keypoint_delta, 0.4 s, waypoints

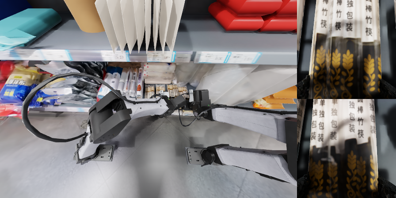R 279 552 277, 1 82 58, 100 -1 -1, 68. L 93 552 272, -2 82 58, 100 2 0, 68. Camera 740, 0 87 50, 100 0 0

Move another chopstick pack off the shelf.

R501474497539502495457502497 L499419482462501495542503497
